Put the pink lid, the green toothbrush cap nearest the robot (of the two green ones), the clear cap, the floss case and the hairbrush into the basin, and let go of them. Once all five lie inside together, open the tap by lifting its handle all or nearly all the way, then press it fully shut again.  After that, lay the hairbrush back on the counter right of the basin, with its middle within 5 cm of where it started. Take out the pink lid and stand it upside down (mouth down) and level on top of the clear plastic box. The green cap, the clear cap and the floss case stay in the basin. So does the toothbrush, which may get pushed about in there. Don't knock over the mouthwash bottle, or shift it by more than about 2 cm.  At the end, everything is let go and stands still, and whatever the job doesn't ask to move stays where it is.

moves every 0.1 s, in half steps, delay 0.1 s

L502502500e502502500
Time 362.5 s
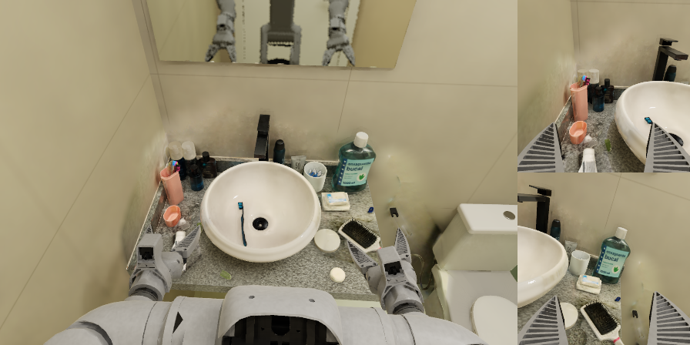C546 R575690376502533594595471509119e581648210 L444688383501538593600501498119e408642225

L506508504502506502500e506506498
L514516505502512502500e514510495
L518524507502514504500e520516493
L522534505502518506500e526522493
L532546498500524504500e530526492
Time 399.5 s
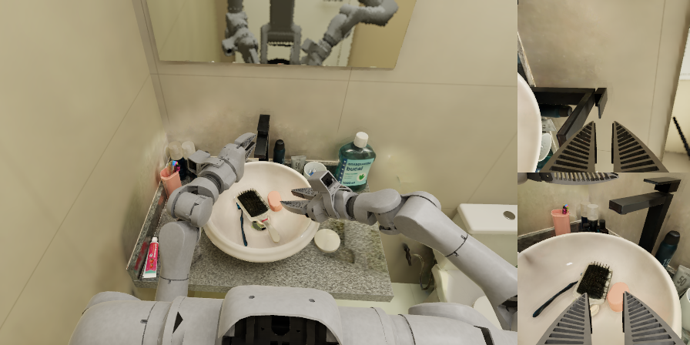C546 R520699412442556559568494573044e621663302 L495666444541522589511402519022e438693298

R495504486 Le482496509
R498498496
R498498498
R498496498
hold
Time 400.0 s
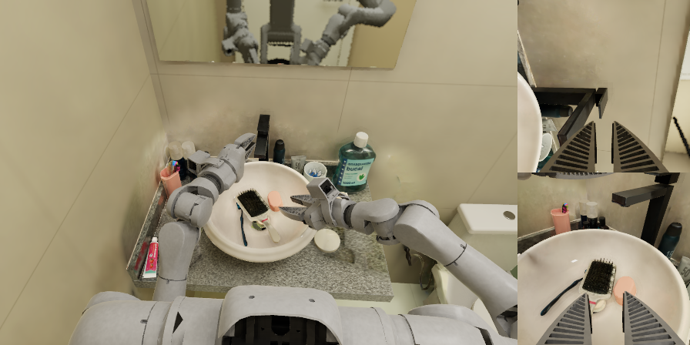C546 R519701409442556559570497571044e620665299 L495666444541522589512402519022e436692298

hold
hold
hold
hold
L505504512496500502500
L511506525494500504500
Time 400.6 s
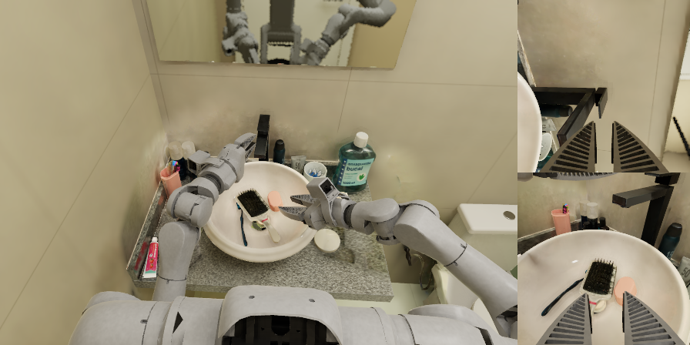C546 R519701409442556559570497571044e620665299 L495666444541522589512402519022e436692300

L519516551490500505500
L526522571486500507500
L526520573488498507500
L522512567494498504500e506476572
L515514549e497480548
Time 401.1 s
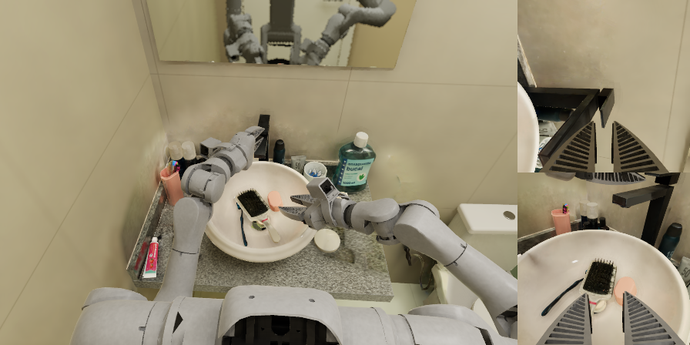C546 R519701409442556559570497571044e620665299 L503671458540531586516405527022e440689315

L506512538
L505508522498500500493
L503502512498500500493
L502490508
L502480508502500500500
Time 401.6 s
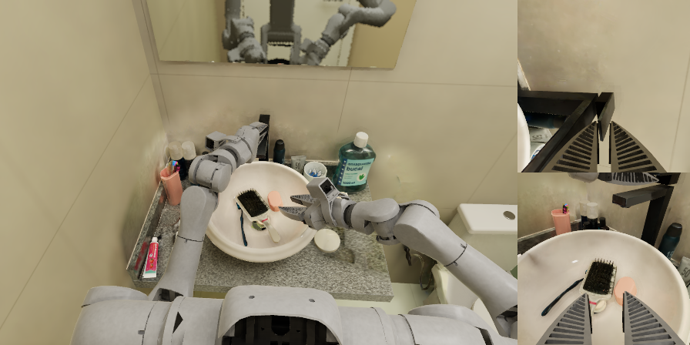C546 R519701409442556559570497571044e620665299 L504671463540532586516405528015e439686322

L503472512e489488521
L503472516504500498500e487486523
L497472518
L497476518
L499484512502500500500
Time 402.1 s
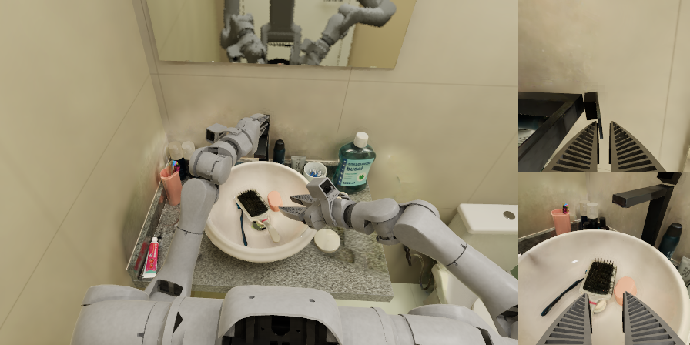C546 R519701409442556559570497571044e620665299 L504665466540530586516405526015e438684325

L498488508
L498490506
L498490506e490494507
L498490504e490496505
L498488504
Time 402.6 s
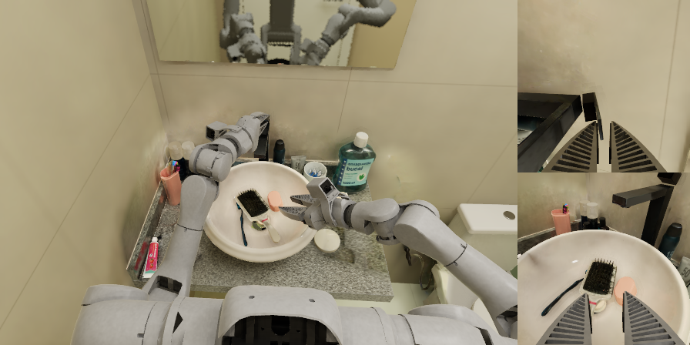C546 R519701409442556559570497571044e620665299 L505665467540530586516405526016e437683327

L498488504
L498488504
L498488504
L498488504
L496494502
L496500498
L496512494
L495522488500498500500
L495534484
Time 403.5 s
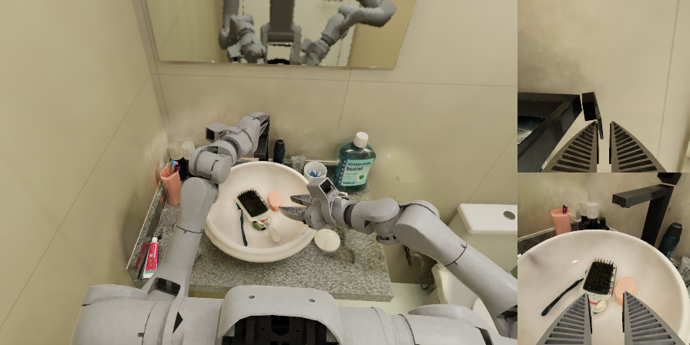C546 R519701409442556559570497571044e620665299 L504666466540529587515404525015e436684325

L493540484496498502500e479504483
L493542486e477502487
L491544486494500502500
L495536488
L496528492
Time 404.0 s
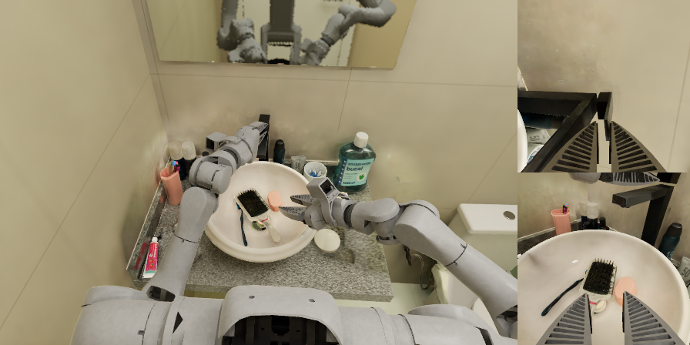C546 R519701409442556559570497571044e620665299 L504673463540531586515405527015e433685322

L498518494
L498512496
L498510498
L498510498
L498510498
L498510498
L498508498
L498508498
L498506498
L498502496
R490514503496504498500 L491494484
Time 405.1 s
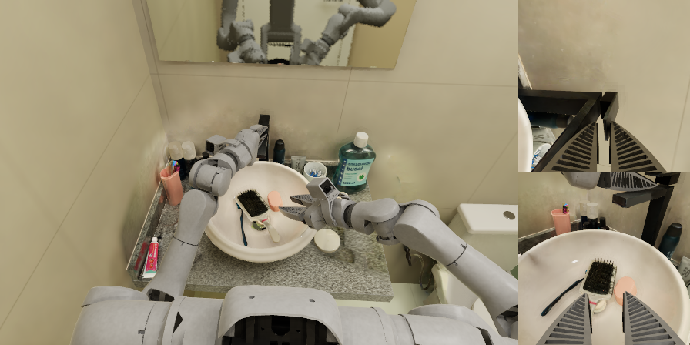C546 R519701409442556559570497571044e619666300 L504673462540531586515405527015e433685320

R480526505494508496500 L487486475
R459544512488516497500 L479476455504500498524
R445560517484522495500 L472474437508500496524e459510442
R435564518484520495500 L461480416512498495515e449512411
R437560520486518495500e405538553 L451482407514496495500
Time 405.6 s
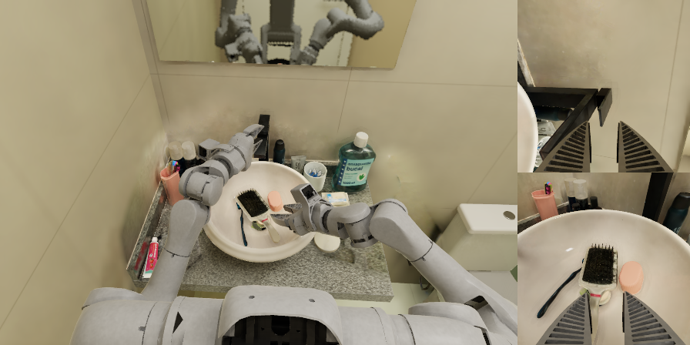C546 R511716411455566560580501560044e604677308 L498667450540526588513403522038e427687308

R455558517486516495500e440514543 L444496393512492495500
R477548523490514495500 L438508385510488495500
R491538523494510496500 L433516384508486498500
R491534513494506496500 L434518386506486498500
R497520510e503488520 L442518397504486498500
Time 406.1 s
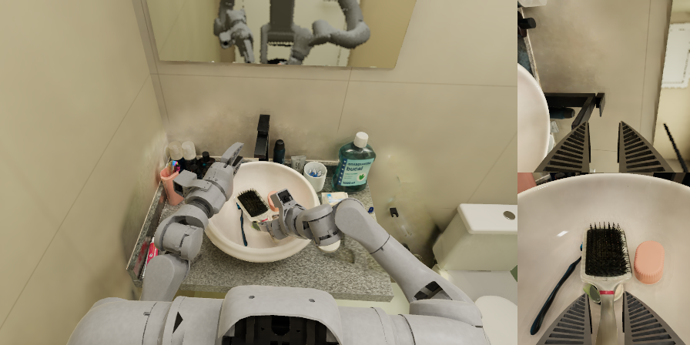C546 R505729413463574557585503552044e591682315 L485665426534515593508401513039e420687279

R498506508e515484519 L447518407504488498500
R507494514 L463514440502492498500
R505496510 L480516467
R500498504 L489506489
R500498504e509492510 L494500496
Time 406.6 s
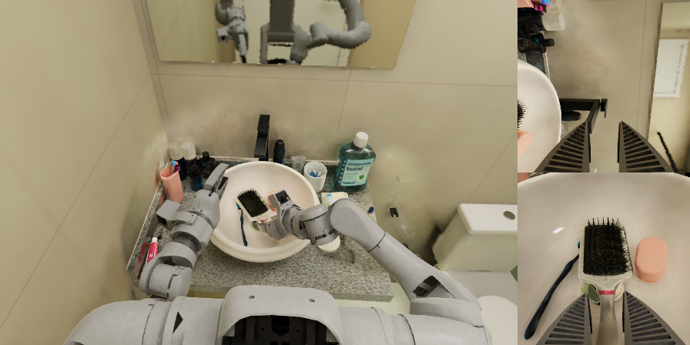C546 R505731414464575556586502551044e592680317 L476667410528512595506401511039e418679254

R500498504500500500465e509492510 L496498500
R504496508500502500465 L496496500
R500498504500500500481 L496496500
R500500500500500500487 L496496500
R500500500500500500487 L496498500
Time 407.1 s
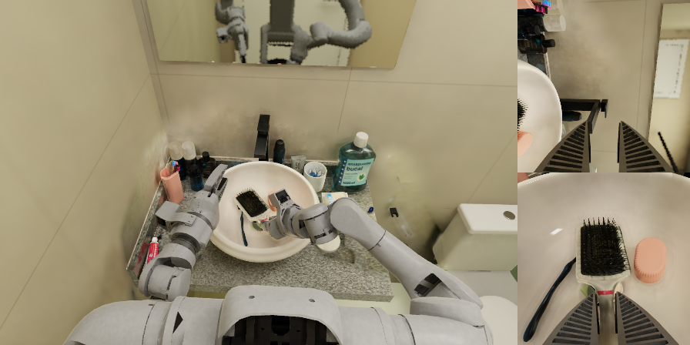C546 R505730415465575556586503551023e592680318 L476667410528512595506401511039e417679253

R500500500500500500487
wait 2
R496488498
R496476496
R498444494504502506490e523484509
R500416492507504512490e538480500
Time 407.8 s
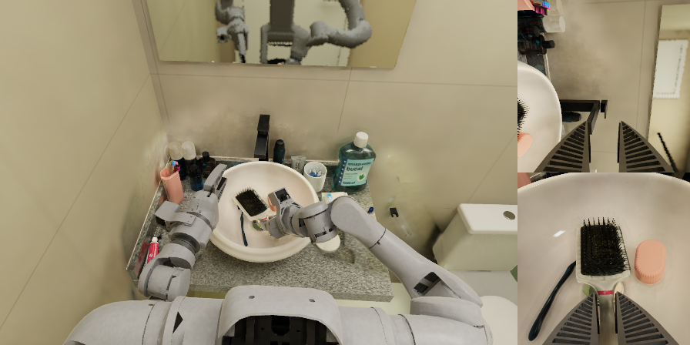C546 R504726413463574557586504550023e595678317 L475667410528512595506401511039e418679253

R515394489511506519490 Le510504497
R525382487515508525490 Le510504497
R548412467511504519490
R568438458507500512490
R586468459504498500490
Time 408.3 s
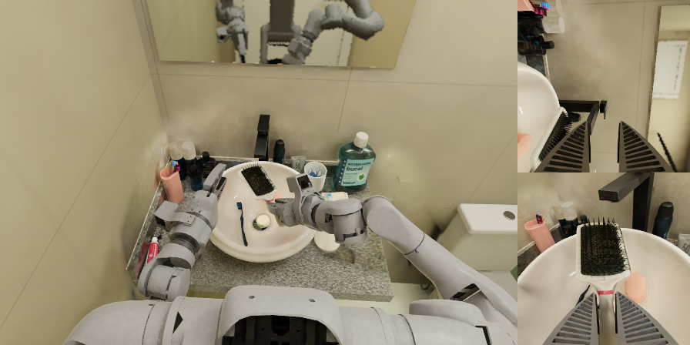C546 R513698410455560566587513548023e610671309 L475667410527512595506401511039e418679253

R590490459502496492490
R582500463497494488490
R574502466497494488490
R570500470497496490490
R568506468497496490490
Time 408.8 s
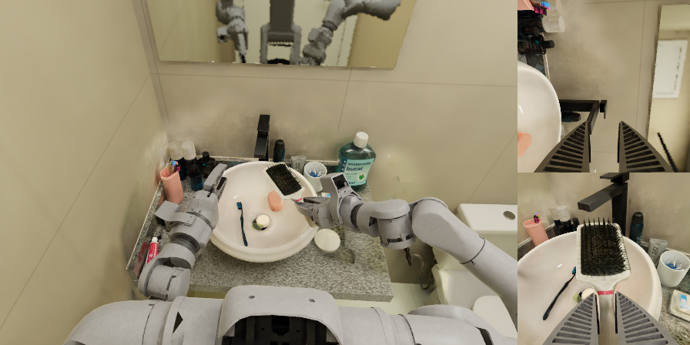C546 R532692404456561566586506551023e625658296 L475667410528512595506401511039e418679253

R562510468498496492490e503504448
R558516467496496492490e489528455
R550516467494496494490
R549510475496496494490
R539510480
